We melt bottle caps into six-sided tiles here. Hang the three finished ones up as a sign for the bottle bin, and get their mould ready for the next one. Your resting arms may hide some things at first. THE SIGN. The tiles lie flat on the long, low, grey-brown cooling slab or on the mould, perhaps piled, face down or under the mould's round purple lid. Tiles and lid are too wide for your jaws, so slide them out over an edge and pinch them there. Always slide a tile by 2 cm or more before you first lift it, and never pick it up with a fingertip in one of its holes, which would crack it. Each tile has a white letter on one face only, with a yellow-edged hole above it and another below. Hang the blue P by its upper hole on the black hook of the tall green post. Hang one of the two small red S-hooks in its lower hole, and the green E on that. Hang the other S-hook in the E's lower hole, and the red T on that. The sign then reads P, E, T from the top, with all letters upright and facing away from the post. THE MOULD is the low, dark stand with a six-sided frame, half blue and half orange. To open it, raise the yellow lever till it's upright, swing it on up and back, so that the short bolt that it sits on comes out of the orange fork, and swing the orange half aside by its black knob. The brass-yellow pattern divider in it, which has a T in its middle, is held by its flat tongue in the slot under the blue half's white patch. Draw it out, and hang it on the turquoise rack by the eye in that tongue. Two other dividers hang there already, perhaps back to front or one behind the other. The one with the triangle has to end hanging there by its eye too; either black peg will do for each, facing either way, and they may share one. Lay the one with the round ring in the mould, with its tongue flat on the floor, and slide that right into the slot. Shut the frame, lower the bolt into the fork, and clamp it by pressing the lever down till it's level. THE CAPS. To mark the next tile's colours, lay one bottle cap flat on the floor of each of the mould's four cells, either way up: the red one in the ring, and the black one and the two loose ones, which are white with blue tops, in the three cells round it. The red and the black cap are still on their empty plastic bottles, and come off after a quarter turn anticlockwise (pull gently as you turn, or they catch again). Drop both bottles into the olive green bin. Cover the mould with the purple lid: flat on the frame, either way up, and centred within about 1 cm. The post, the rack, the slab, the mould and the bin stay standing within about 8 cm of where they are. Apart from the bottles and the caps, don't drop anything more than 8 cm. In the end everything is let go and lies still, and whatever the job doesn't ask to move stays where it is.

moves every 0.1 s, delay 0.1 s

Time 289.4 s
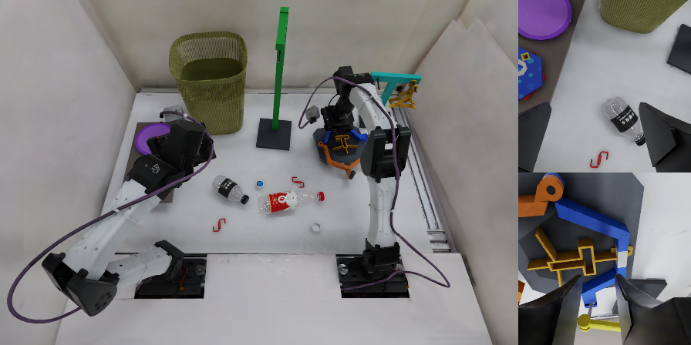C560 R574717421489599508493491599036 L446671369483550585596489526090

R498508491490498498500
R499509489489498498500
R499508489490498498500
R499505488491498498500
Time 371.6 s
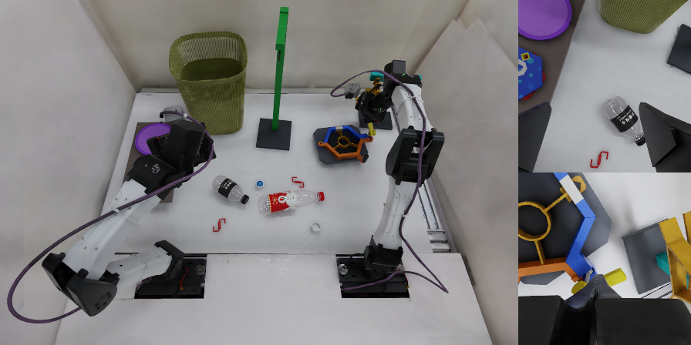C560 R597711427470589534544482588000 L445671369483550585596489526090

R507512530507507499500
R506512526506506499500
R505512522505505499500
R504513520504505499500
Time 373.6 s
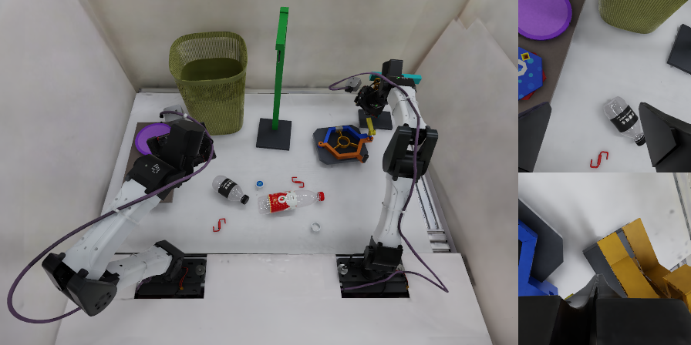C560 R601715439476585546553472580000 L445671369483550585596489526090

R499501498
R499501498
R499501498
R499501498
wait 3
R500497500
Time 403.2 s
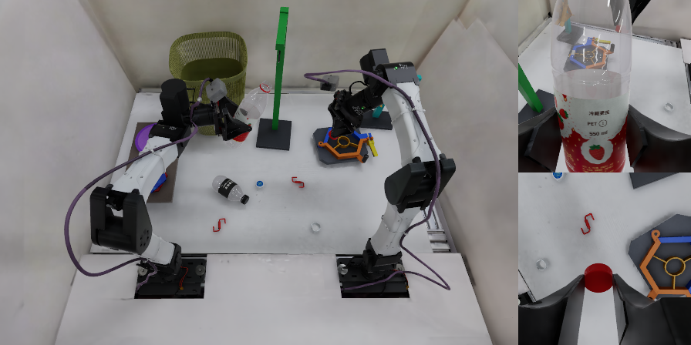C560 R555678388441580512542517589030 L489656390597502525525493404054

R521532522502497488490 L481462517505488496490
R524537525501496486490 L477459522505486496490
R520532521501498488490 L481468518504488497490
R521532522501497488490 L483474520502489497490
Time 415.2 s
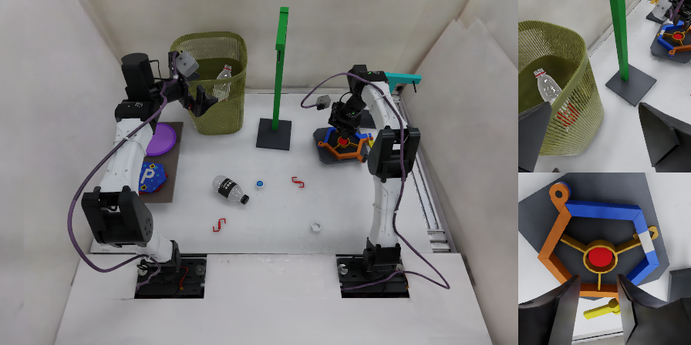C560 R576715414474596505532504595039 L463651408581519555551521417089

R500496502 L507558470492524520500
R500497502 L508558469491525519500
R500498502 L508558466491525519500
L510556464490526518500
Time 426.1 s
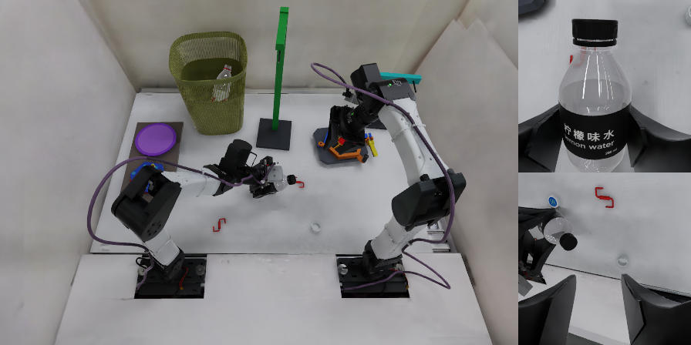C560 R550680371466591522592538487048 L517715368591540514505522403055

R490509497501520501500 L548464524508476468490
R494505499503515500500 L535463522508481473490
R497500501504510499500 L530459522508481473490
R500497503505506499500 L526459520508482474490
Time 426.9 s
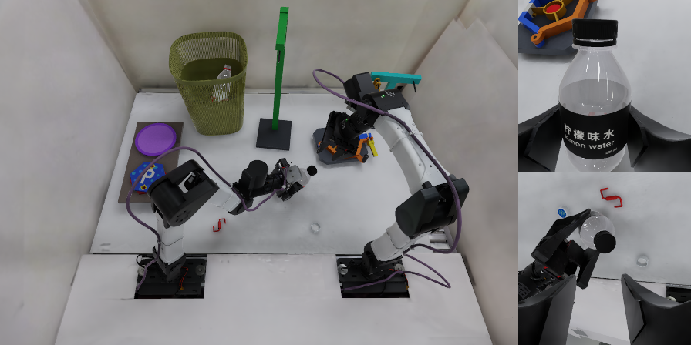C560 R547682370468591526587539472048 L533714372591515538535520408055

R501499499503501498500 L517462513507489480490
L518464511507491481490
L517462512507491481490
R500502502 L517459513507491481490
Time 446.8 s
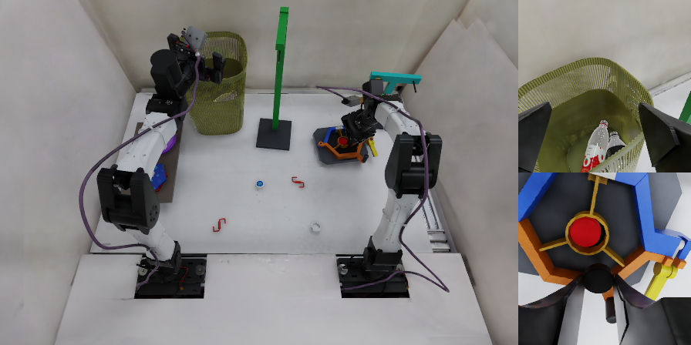C560 R584720407485594531593503536030 L462637433544488589590515458089

hold
hold
hold
hold
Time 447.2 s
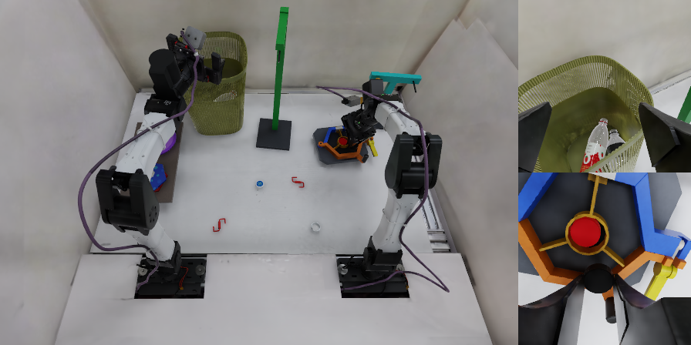C560 R584720407485594531593503536030 L461638433544489589589515458089

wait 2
R499504501
R499507501
R499507501
R500510501
R500513501
R500514501
R500517500
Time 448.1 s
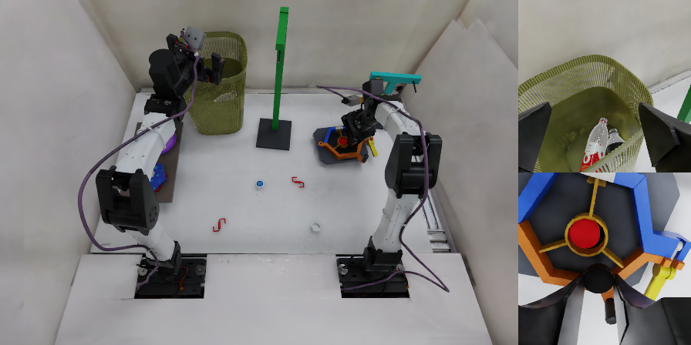C560 R584720408485593533593503536030 L462638433544489589589515458089

R500520498
R500520497
R500519497
R500517497
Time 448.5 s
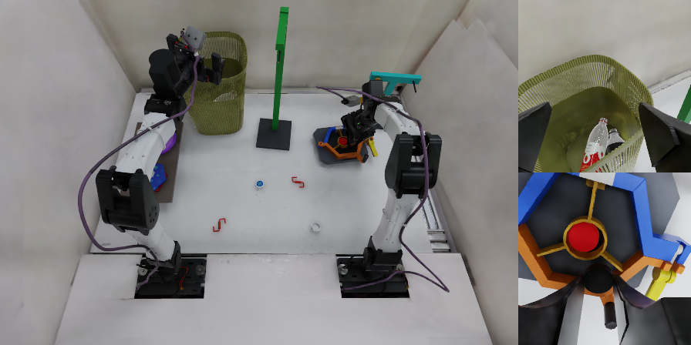C560 R584721408485593533593503536030 L462638433544489589589515458089

R500516498
R500516497
R500516496
R500514496
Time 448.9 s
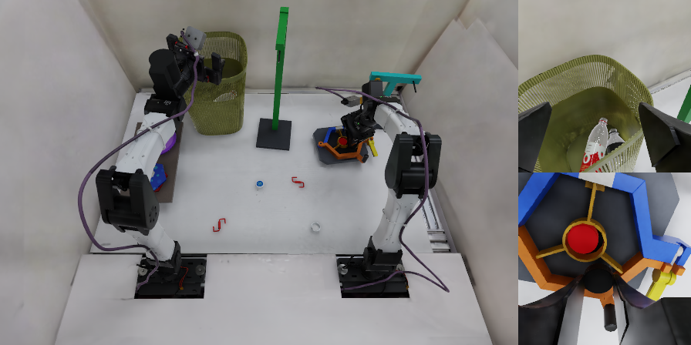C560 R584722408485593534593502536030 L462638433544489589589515458089

R500511498
R500508500
R500506500
R500503499
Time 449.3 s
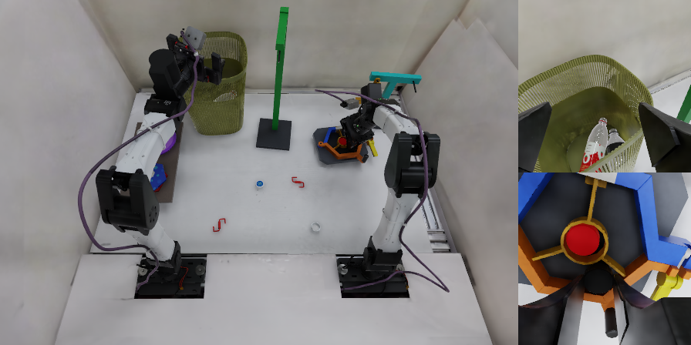C560 R584725407485594532593503536030 L462638433544489589589515458089

hold
hold
hold
hold
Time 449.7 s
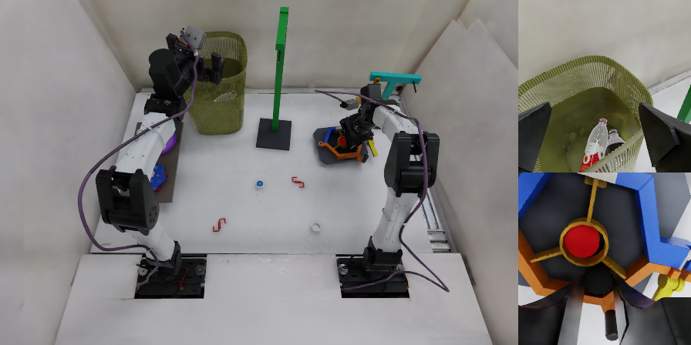C560 R584725407485594532593503536030 L462637433544489589589515458089

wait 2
R500500499500500500514
R500500499500500500509
R500500499500500500507
hold
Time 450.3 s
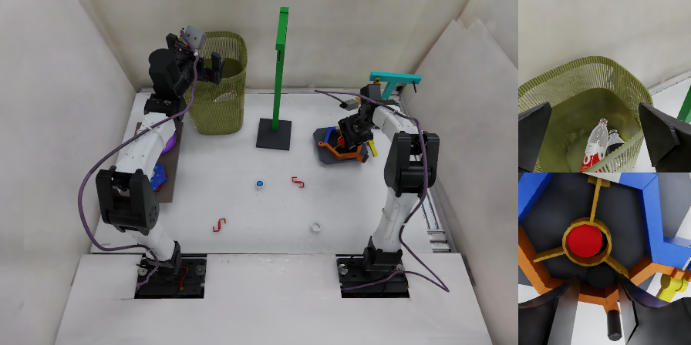C560 R584725407484594531593504536039 L462637433544489589589515458089

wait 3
R501493501
R501486501
R501479500
R500472500
R500467501
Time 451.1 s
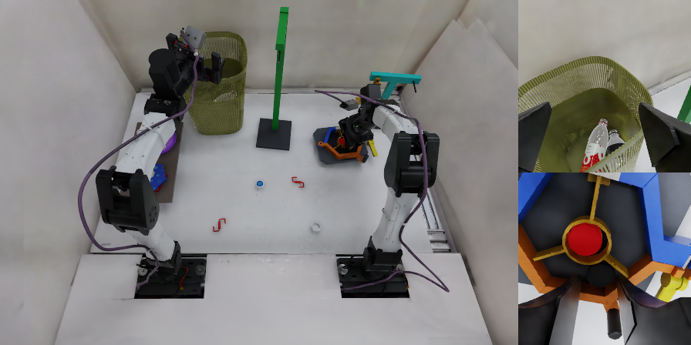C560 R584725407484594531593504536039 L462637433544489589589515458089

R500465502
R487472495501501500500
R473480488
R460486483500503500500
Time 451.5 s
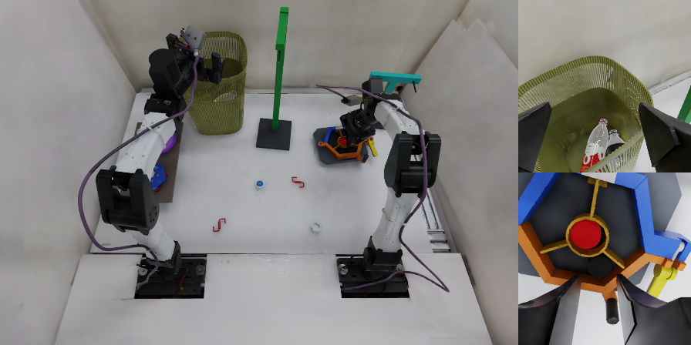C560 R583720407485594530594504535039 L462637433544489589589515458089

R464488485
R464489487501504501505
R467491488502506501505
R462493486502507500500
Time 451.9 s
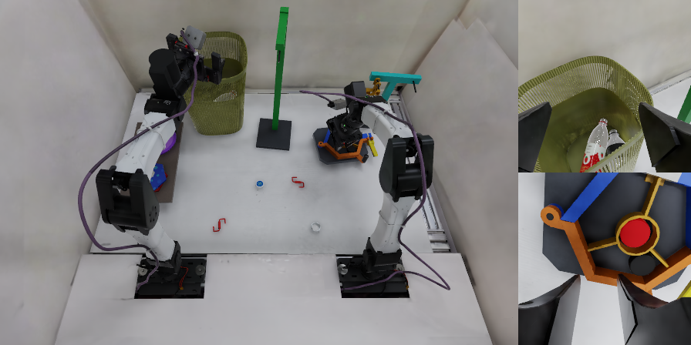C560 R571720401485595527594505534043 L462637433544489589589515458089

R469490491503505500500
R465489492504505501500
R466490492504506501500
R461491488504507501500
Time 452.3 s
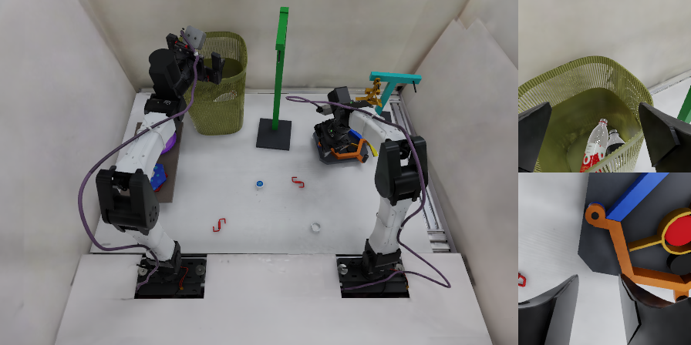C560 R561721397486595527595505532043 L462637433544489589589515458089

R469490492504505501500
R466490491504505501505
R467490492503507501505
R461491489503507501500
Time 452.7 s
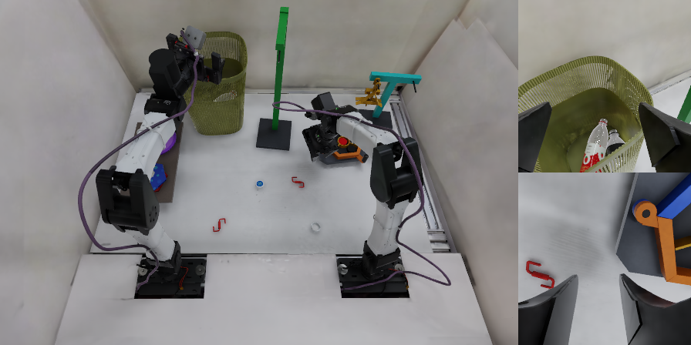C560 R551723393487596527595505530046 L462637433544489589589515458089

R468491491503506501500
R466492490503505501500
R467494491502507500500
R461496489502507500500
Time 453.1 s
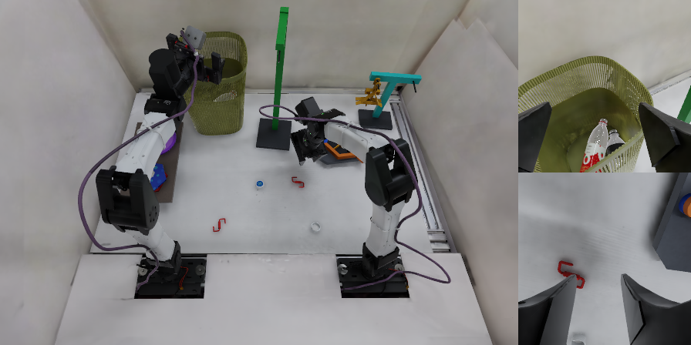C560 R540723389488595528597504526048 L462637433544489589589515458089

R468496492502506500500
R466497492501506500500
R466499493501507500500
R460500491501507500500
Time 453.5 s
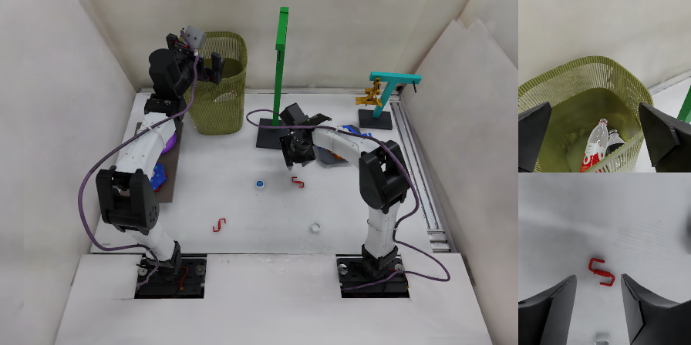C560 R530723385488595528597505524048 L462637433544489589589515458089

R468499491500505499500
R467499489500505499500
R468499490500507499500
R464499489500507498500
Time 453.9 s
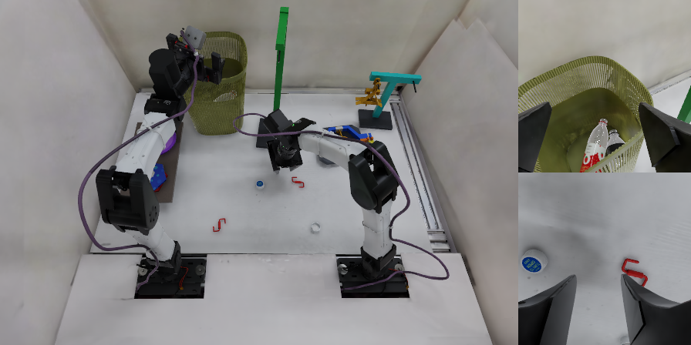C560 R518724381489595529598505520048 L462637433544489589589515458089

R469500489499506498500
R473500489499505498500
R481499492499506498500
R483498494500505498500
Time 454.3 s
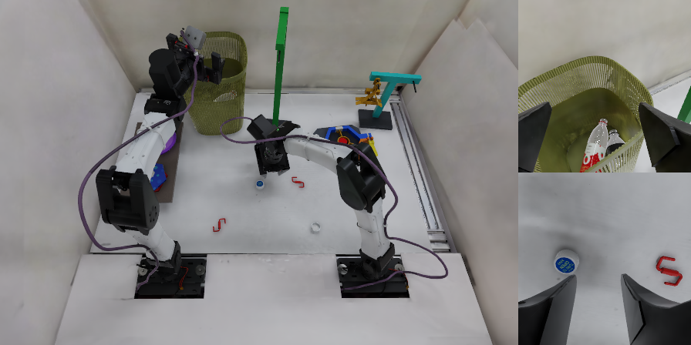C560 R508725377490595528598506517048 L462637433544489589589515458089

R487497496500504498500
R489498495500503498500
R491498496500503498500
R491498497501503498500
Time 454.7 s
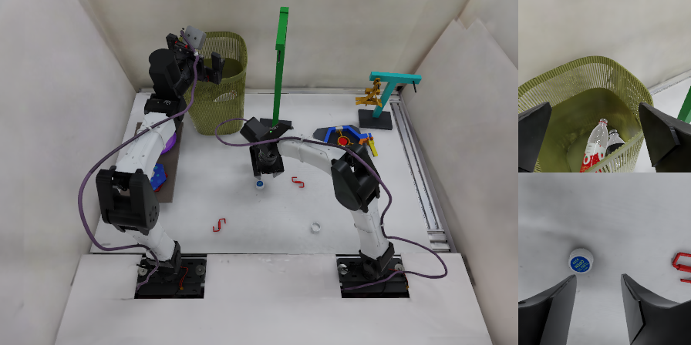C560 R504726376490596528599506514048 L462637433544489589589515458089

R490497497501502498500
R490497497
R490497497
R490498497
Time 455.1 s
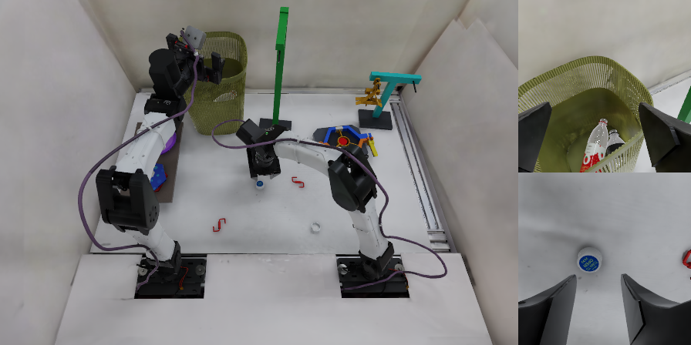C560 R502726375490595528599506513048 L462637433544489589589515458089

R494498498500502497500
R496497499
R499497500
R500496500
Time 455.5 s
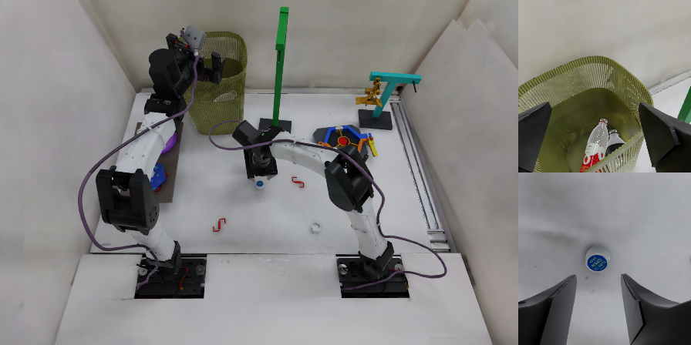C560 R500726374491596528599506512048 L462637433544489589589515458089

R500497500
R500497501
R500497501
hold
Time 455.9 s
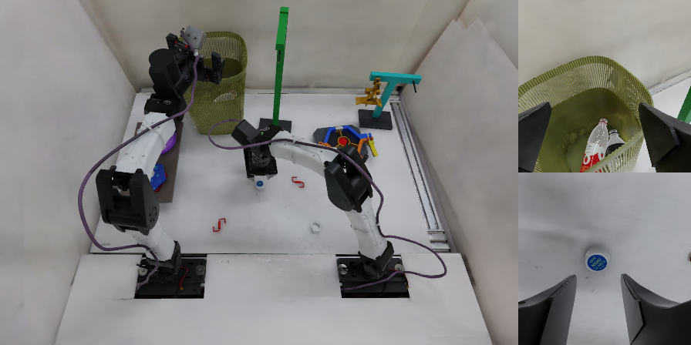C560 R499725375492596528599505512048 L462637433544489589589515458089

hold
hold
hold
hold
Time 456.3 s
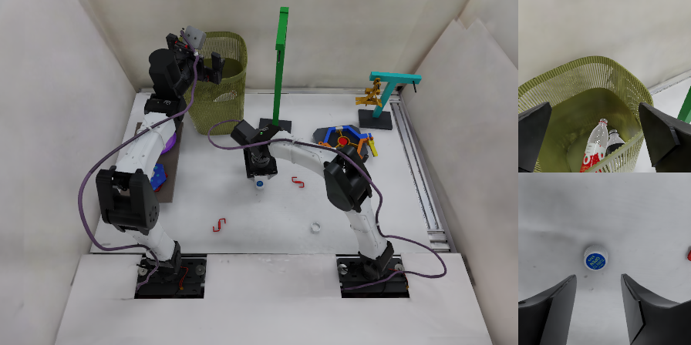C560 R500725374494596528599503512048 L462637433544489589589515458089

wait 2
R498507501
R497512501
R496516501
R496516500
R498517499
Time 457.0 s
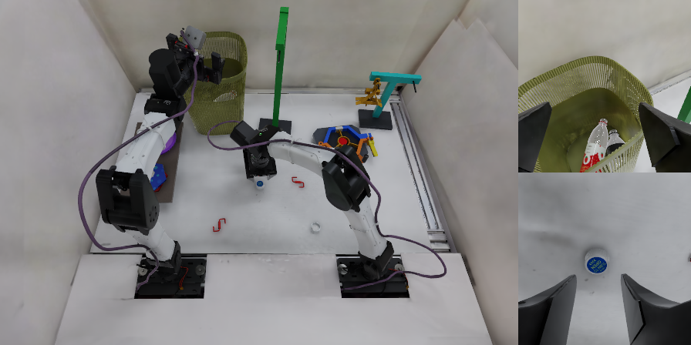C560 R499727375493596528599503512048 L462637433544489589589515458089

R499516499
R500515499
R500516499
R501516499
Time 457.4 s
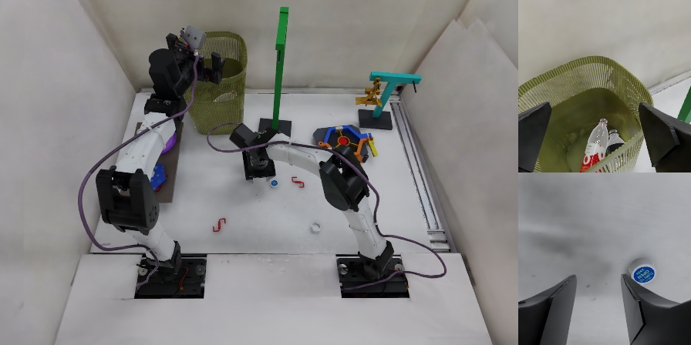C560 R499730375493596529599504512048 L462637433544489589589515458089

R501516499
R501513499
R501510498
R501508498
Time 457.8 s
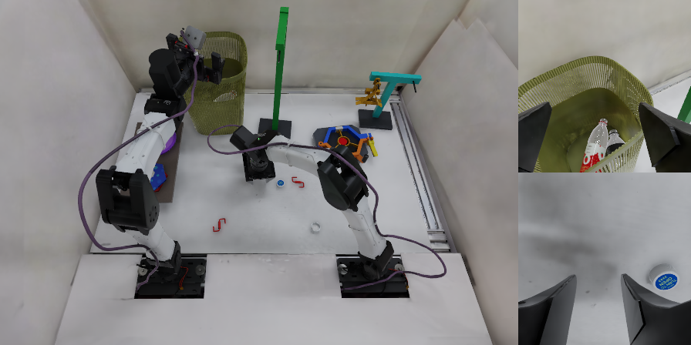C560 R498732375493596529599504512048 L462637433544489589589515458089

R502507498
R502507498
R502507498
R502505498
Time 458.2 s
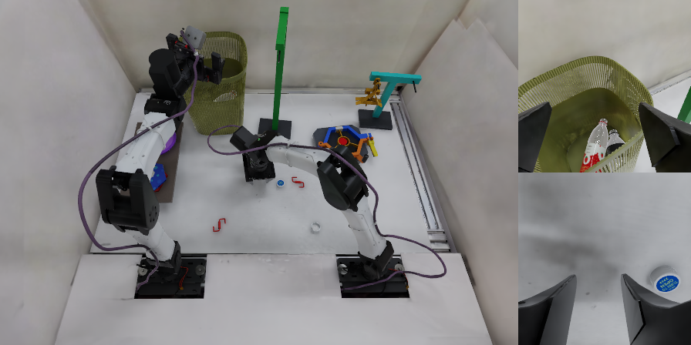C560 R499733375493596529599503512048 L462637433544489589589515458089

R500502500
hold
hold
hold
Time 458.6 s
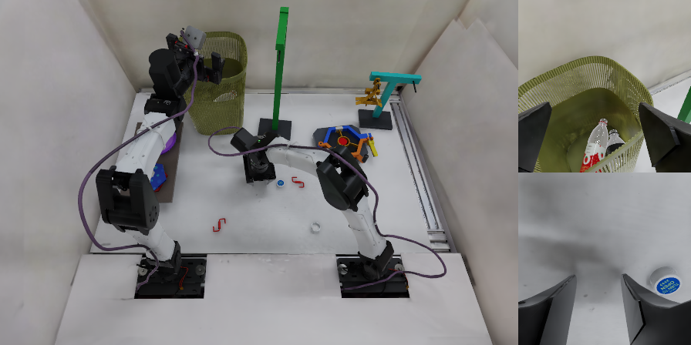C560 R499734375493596528599503512048 L462637433544489589589515458089

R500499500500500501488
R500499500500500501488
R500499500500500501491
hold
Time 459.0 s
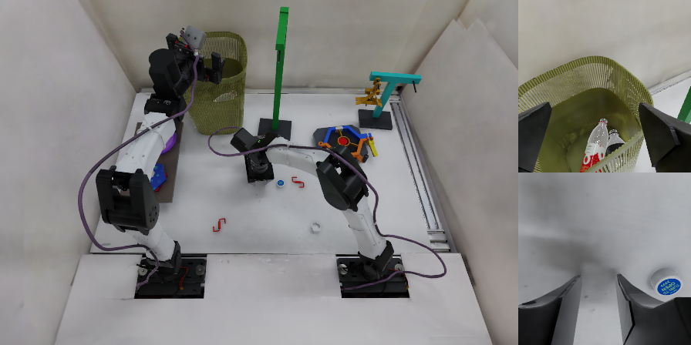C560 R499735375493596529599503512036 L462637433544489589589515458089

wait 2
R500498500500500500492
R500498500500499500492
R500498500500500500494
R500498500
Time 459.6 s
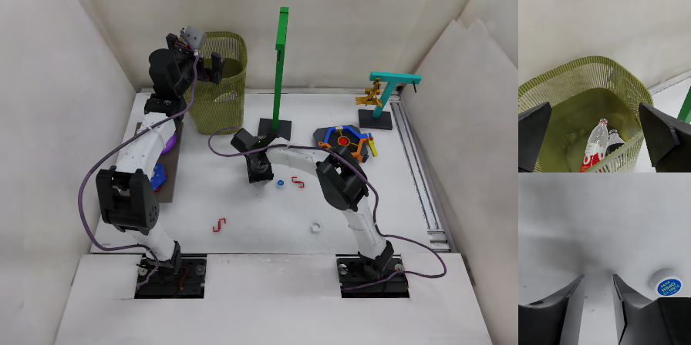C560 R499735374493596528599503512029 L462637433544489589589515458089

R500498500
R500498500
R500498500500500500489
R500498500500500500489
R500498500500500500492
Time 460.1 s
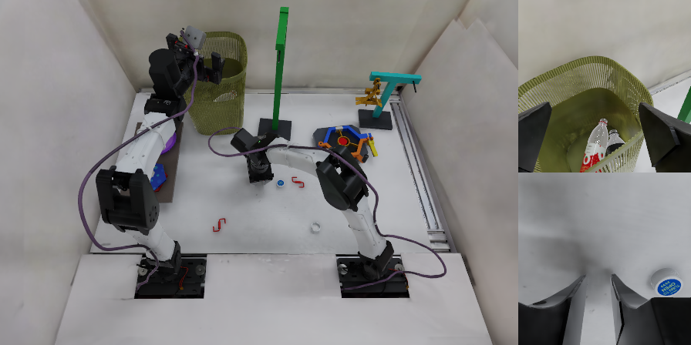C560 R499735374493596528599503512022 L462637433544489589589515458089

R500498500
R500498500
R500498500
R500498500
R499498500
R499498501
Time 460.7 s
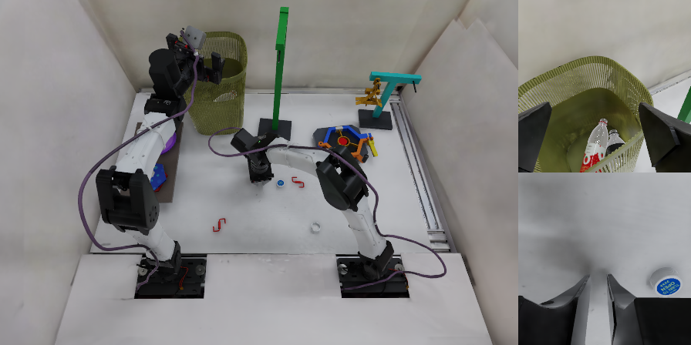C560 R499735374494596528599503512018 L462637433544489589589515458089

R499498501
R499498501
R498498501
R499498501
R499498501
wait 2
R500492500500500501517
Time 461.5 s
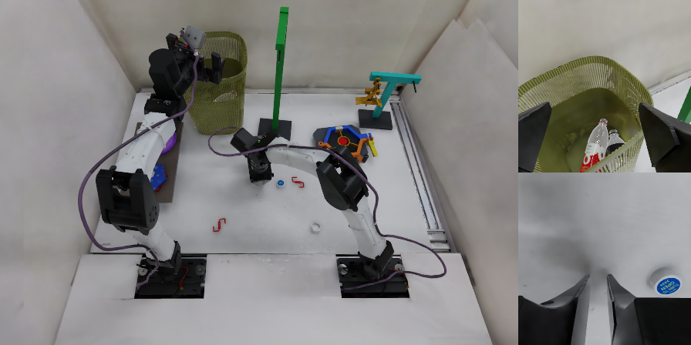C560 R499734374494596528599503512018 L462637433544489589589515458089

R500486500500500501517
R507476500500496500528
R514468501501493501516
R522473500501490501511
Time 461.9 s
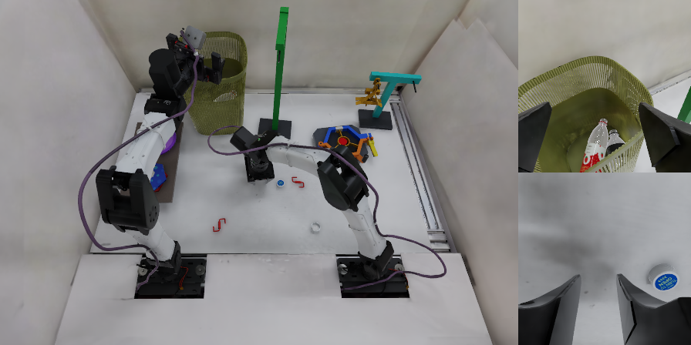C560 R500731374493596529599503513049 L462637433544489589589515458089

R525482500500488501500
R530496500499488499500
R529507501498487498500
R519510500498490499500
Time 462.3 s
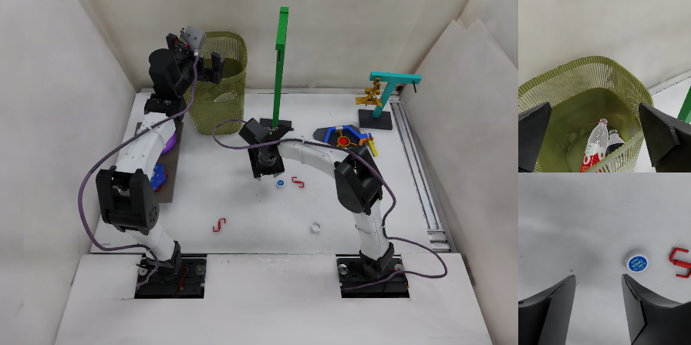C560 R507724374490595529597503522049 L462637433544489589589515458089

R515507501499489500500
R512503502500490502500
R514503502501490502500
R514502502501492502500
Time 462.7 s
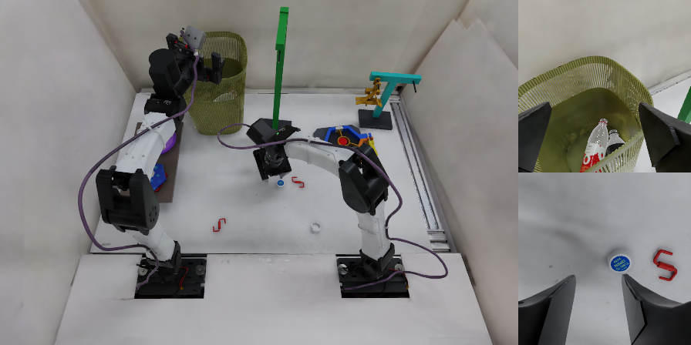C560 R512725374489596527595503530049 L462637433544489589589515458089

R512503503501492502500
R509503502500493502500
R509505502500493501500
R510505501500493501500
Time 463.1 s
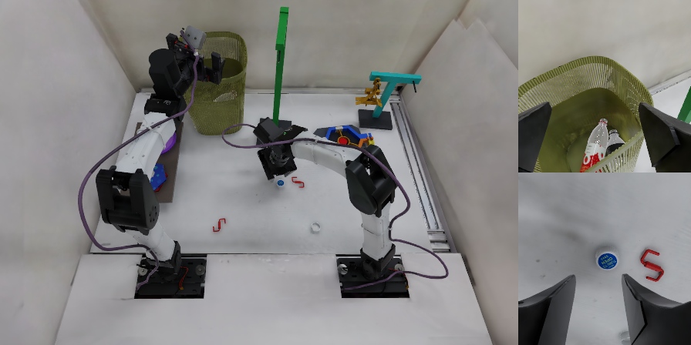C560 R515724375487595527594503535049 L462637433544489589589515458089

R508505501500494501500
R505504501500496502500
R502504501500497502500
R502504501
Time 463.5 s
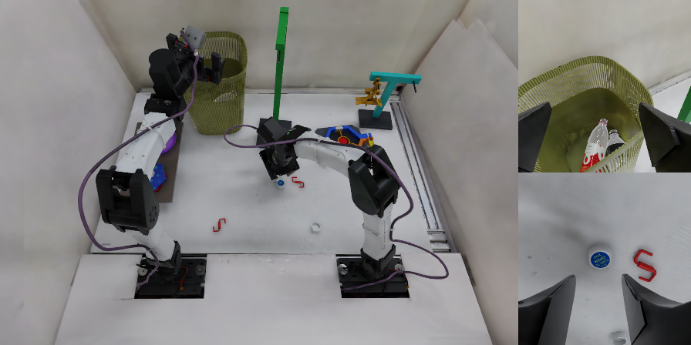C560 R517724375486595527592503539049 L462637433544489589589515458089

R502505500
R502505500
R502504500
R500502501
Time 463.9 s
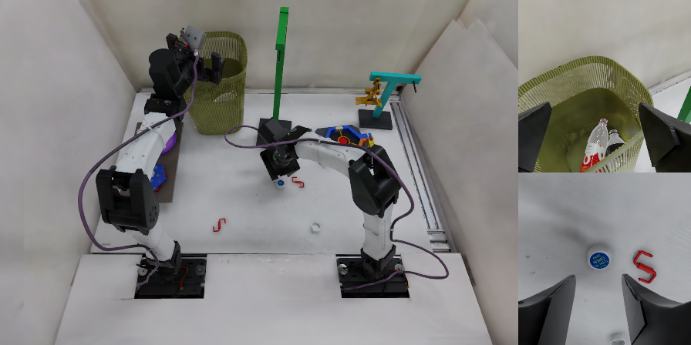C560 R517725375485595526592503540049 L462637433544489589589515458089

hold
hold
hold
hold
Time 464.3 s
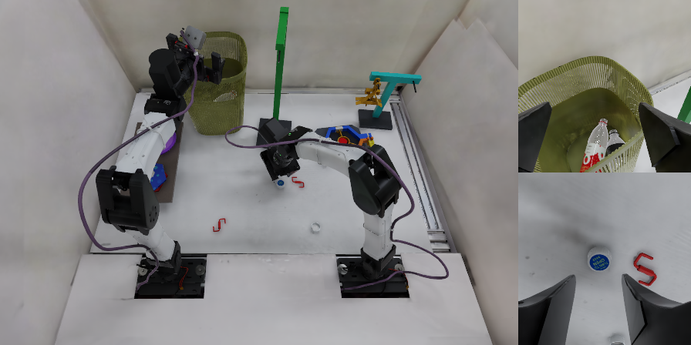C560 R517726375484595526591504540049 L462637433544489589589515458089

hold
R500507499
R500512499
R500517499
R500515499
R498514501
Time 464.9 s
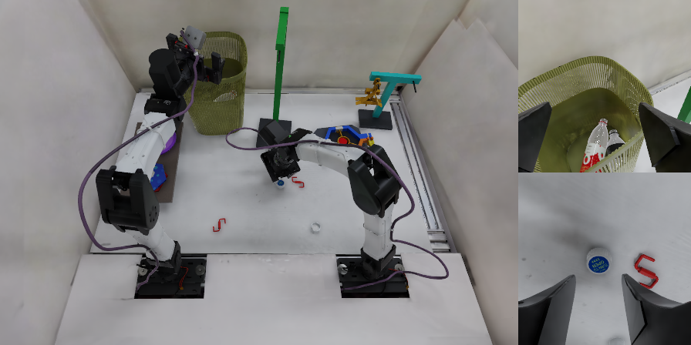C560 R517728374484595526591504540049 L462637433544489589589515458089

R498514501
R499514501
R500517500
R500518499
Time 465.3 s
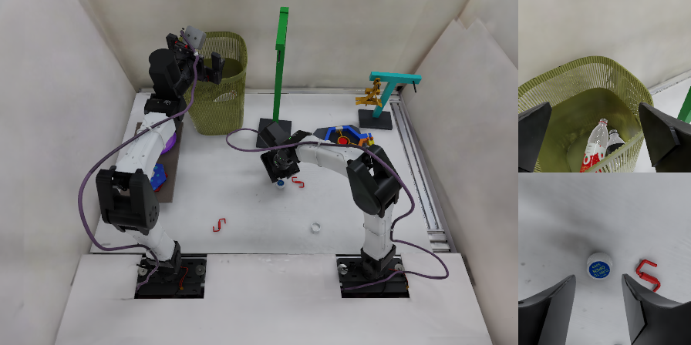C560 R517729375483595528591505540049 L462637433544489589589515458089

R500519499
R500517498498501498500
R500516498498500498500
R501515498497500498500
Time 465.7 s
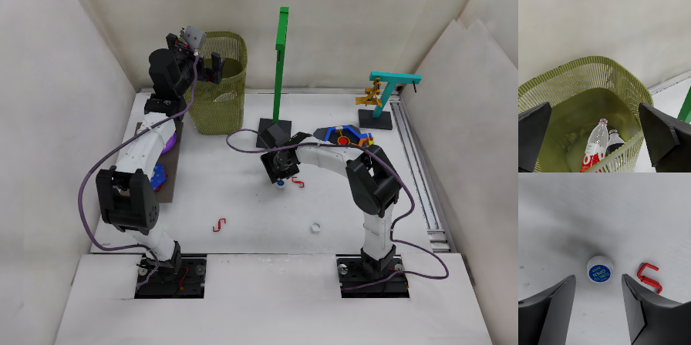C560 R517730375482594528591505540049 L462637433544489589589515458089

R502515497497500497500
R502515497497501497500
R502515497497501497500
R502514497497501497500
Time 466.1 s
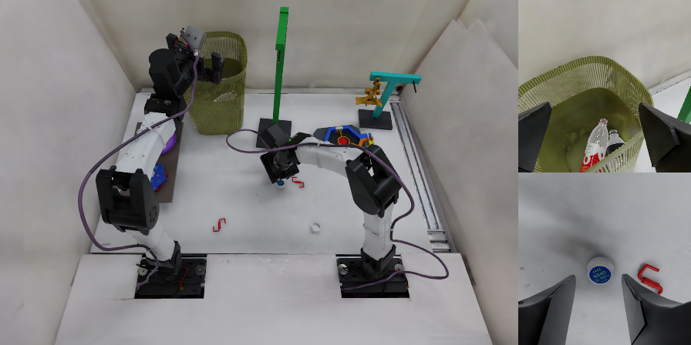C560 R517731375482594528591505540049 L462637433544489589589515458089

R501510498
R501504499
hold
R500498501
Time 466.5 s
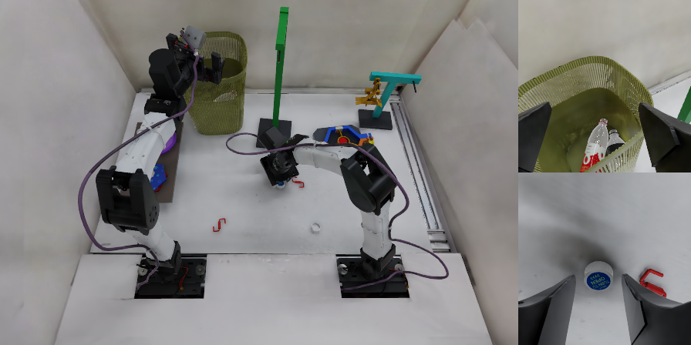C560 R517735375485595526591504540049 L462637433544489589589515458089

R500498501
R500498501
R500498501
R500498501
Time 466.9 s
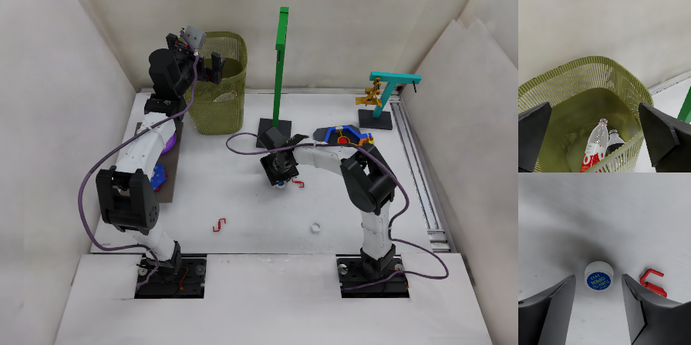C560 R517735375485595526592504540049 L462637433544489589589515458089

R500498501
R500498501
R501498501
R500498501
R500498501501500500486
R500498501501499500486
R500498501501500500490
